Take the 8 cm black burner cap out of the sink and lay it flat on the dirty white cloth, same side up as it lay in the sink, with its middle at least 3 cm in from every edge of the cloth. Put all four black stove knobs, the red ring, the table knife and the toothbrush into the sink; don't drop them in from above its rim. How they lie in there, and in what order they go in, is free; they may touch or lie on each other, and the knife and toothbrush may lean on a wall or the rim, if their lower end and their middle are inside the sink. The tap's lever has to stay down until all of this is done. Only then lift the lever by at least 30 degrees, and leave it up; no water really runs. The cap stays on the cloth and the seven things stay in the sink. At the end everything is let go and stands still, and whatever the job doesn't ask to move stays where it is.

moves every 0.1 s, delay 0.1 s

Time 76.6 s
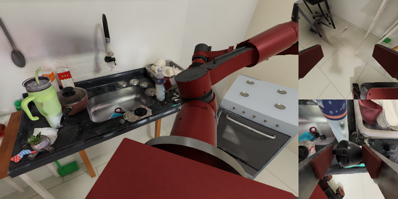C537 R535616436477578558590494544049e617525365 L358684179430565529536498593092e480656127 E431537

R461474489501499497490
R461475490
R467479493501500498490
R473482497
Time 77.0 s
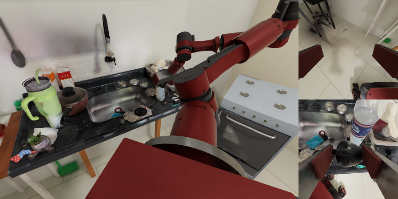C537 R519605431479578558589491544049e609524379 L358684179430565529536498593092e480656127 E431537

R486492498
R496498500e498505505
Re501505502
hold
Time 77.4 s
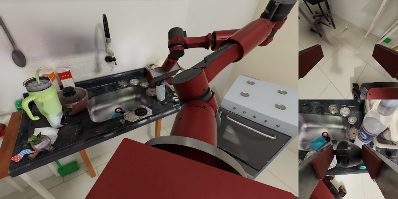C537 R514603430480579558589490545049e604525386 L358684179430565529536498593092e480656127 E431537

hold
hold
R497502501499499500490e499502502
R488509501496497501490e496508509
R476519501492495503490e490516518
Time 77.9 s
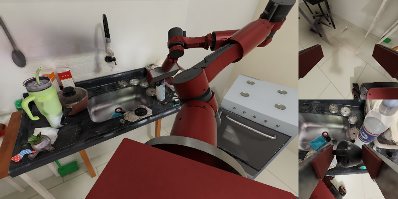C537 R512604431479579557588490546049e603527388 L358684179430565529536498593092e480656127 E431537

R464527502489493504490e484522526
R453534502488491505490e476528533
R445540501487488505490e469532537
R440545499487487504490e461533538
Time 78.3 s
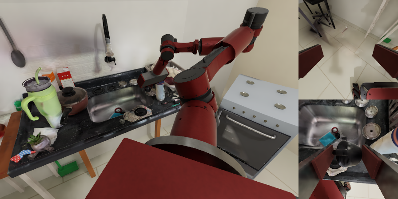C537 R496616432468586540582504557049e595536399 L358684179430565529536498593092e480656127 E431537

R435549498488486504490e452533538
R433551498490485503490e446531535
R434552499493486502490e440528532
R435551499497485501490e436524526
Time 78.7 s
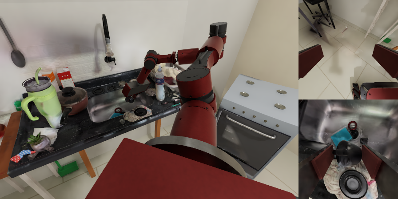C537 R469638432458589518568518571049e575550414 L358684179430565529536498593092e480656127 E431537

R437548501501484500490e433519521
R441541503504485500490e433513515
R445533507507486500490e436508509
R450526510509486500490e441504504
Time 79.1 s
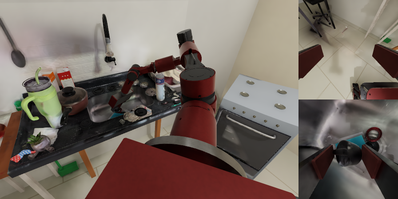C537 R443658434455589510550516585049e548558423 L358684179430565529536498593092e480656127 E431537

R456518511510488500490e448501501
R463512510509490499490e457500498
R472505508507492500490e469499498
R484502505505496500490e483498498
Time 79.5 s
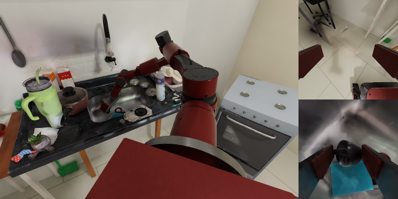C537 R426666438453587514534503594049e528559424 L358684179430565529536498593092e480656127 E431537

R494500502e493499499
hold
hold
hold
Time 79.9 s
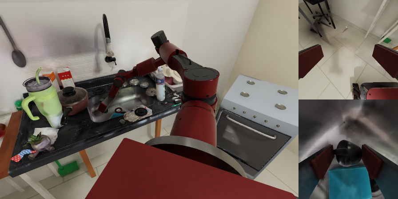C537 R423666440453587516532500595049e524559423 L358684179430565529536498593092e480656127 E431537

hold
R500505500
R499510499
R500511499
R500511500
R500511500
